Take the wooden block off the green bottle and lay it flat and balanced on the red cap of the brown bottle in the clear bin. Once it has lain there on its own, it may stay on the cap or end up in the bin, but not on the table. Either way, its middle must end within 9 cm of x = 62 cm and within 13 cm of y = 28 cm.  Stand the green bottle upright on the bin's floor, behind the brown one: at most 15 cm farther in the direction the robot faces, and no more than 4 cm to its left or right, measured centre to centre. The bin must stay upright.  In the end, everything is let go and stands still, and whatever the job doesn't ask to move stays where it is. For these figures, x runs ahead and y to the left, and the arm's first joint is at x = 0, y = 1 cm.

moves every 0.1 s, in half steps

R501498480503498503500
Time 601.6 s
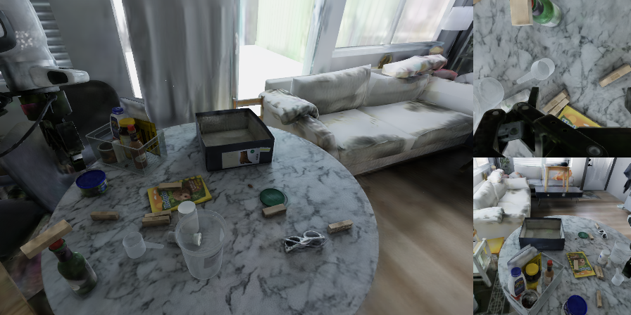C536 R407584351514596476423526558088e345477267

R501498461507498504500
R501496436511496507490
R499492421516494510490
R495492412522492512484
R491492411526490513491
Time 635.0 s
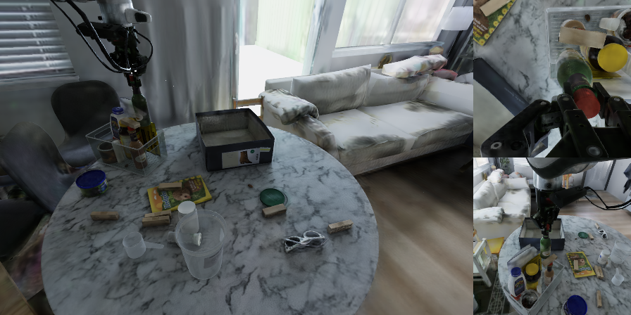C536 R414565440500600499410500543027e363495332

R501564504
R502584507
R502592509
R500594510
R498592510
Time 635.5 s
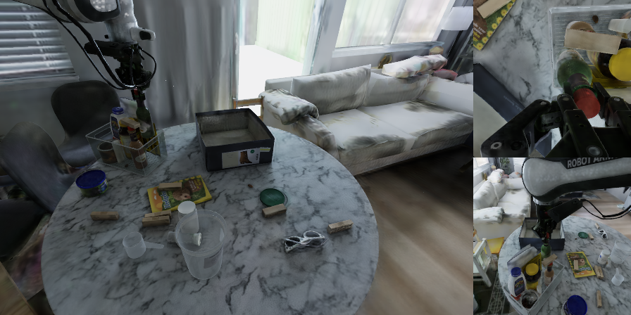C536 R415578440501600497410503544027e362498335

R496590509505498503490
R494590507507498504490
R494590507507498504490
R494588507507498506490
R492580506507496506490
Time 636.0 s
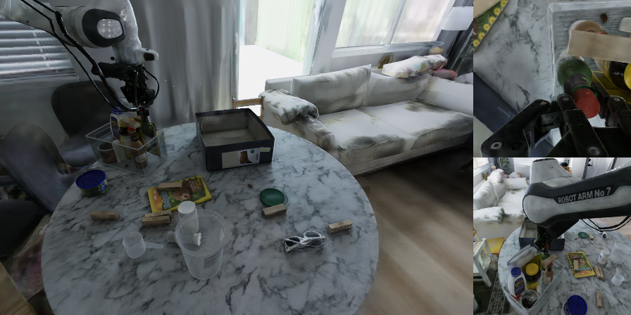C536 R415592440502600496411504545027e361500337

R494566507509496506490e507506506
R496556507509496506490e510504502
R497548505509496506490
R499540504507498506490
R499536504507498504490
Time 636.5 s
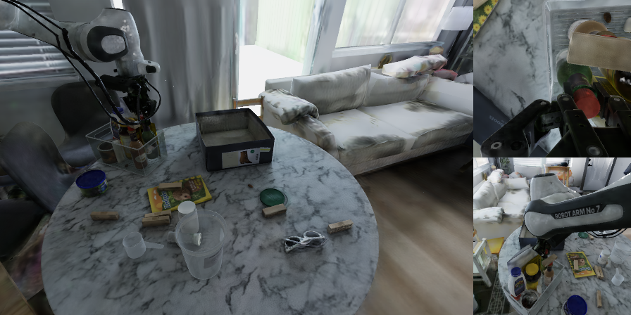C536 R415601441502600497410503544027e361502339

R499530504507498504490
R499528506507498504490
R499530504507498506490
R499530506507498506490
R499532506507498506490
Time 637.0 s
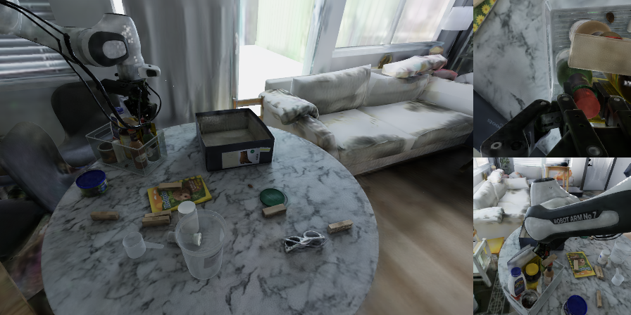C536 R415604441502600497410504544027e361503340

R499528506507498506490
R499522506507496506490
R499518506507496506490
R499514506509496506490
R499514506509498506490
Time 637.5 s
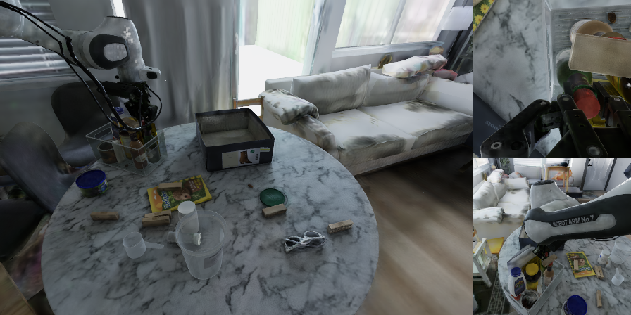C536 R415605441502600497410503544027e361503340

R499514506509498506490
R500512502505498503490
R498506500
R497502497
R497502497
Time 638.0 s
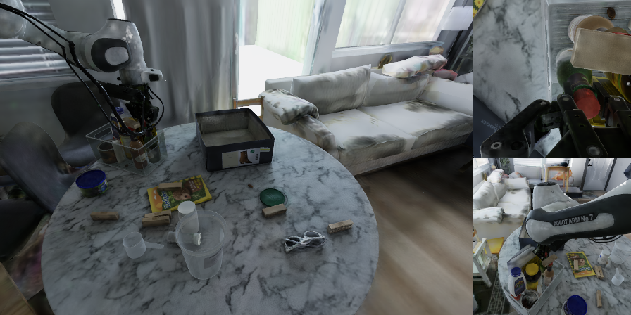C536 R415606442501600499410501543027e362503340

R495502497
R495502497
R495502497
R495502497
R494502499
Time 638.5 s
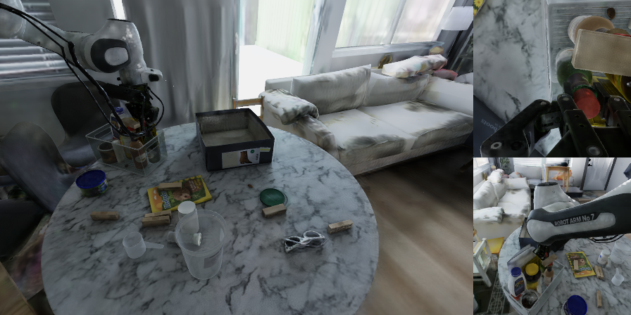C536 R415606442501600500410500543027e362503340

R494502499
R496502499
R496502499500500502523
R497502497500500502523
R497502497500500502523
R502500499500500500515
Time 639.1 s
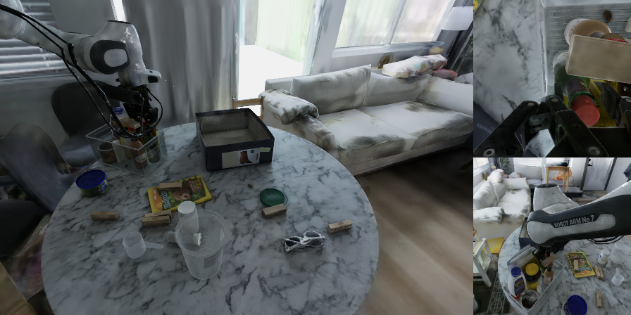C536 R413608441499600500410500543048e362503340

R508494500500500498505
R508494500
R508494500
R508496500
R508498500
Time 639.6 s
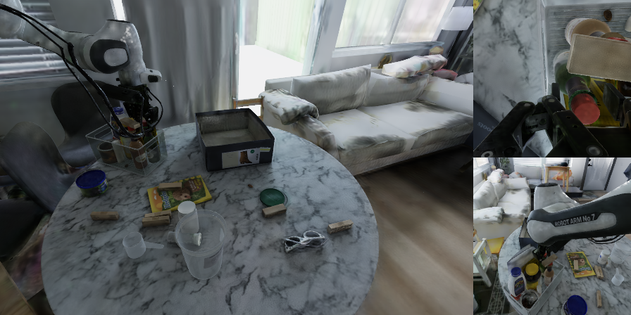C536 R414607441500600500410500543050e362503340

R506500500
R502500500
hold
R500476500
R500450500
R500408500
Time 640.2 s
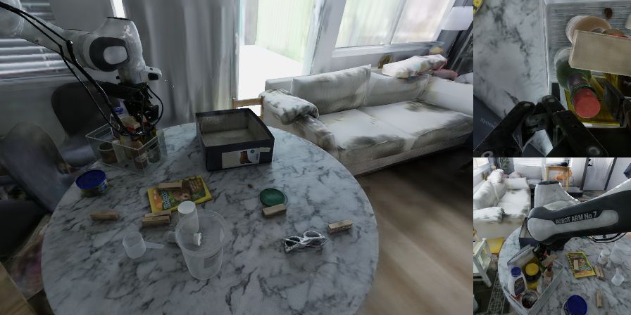C536 R414604442500600501410499543050e362502339

R499376498
R500376494
R500388494494502499500
R502432492492504498500
R501468494492504498500
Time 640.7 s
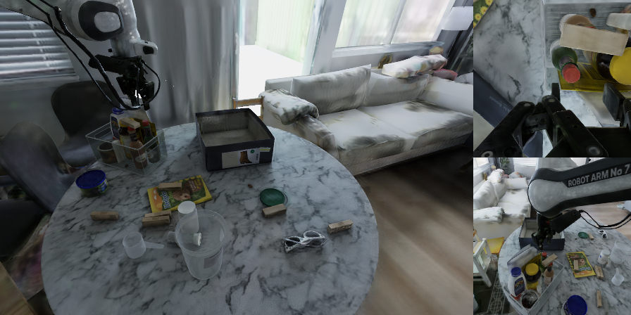C536 R414585442498600503409497541050e362497334

R503492495493504496500
R503502495491504496500
R503502495491504496500
R503502497493504496500
R504500501495504497500
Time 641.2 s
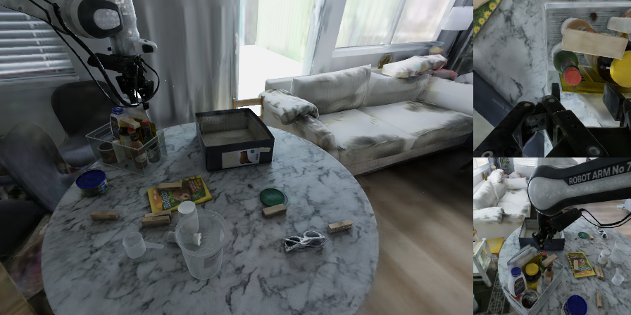C536 R414584441499600501409498542050e363497334

R503500505497504497500
R503500505
R503502505
hold
hold
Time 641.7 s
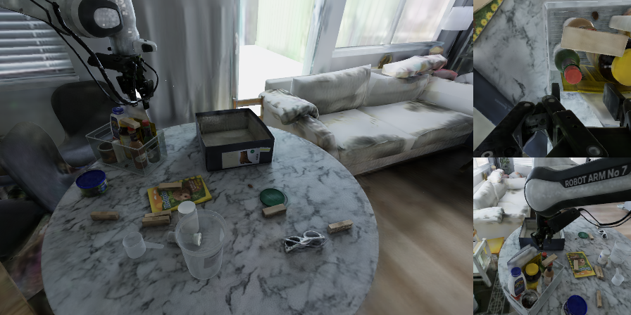C536 R414585442500600500410500543050e362498335

hold
hold
hold
hold
R496498499
R496498499
R496498499
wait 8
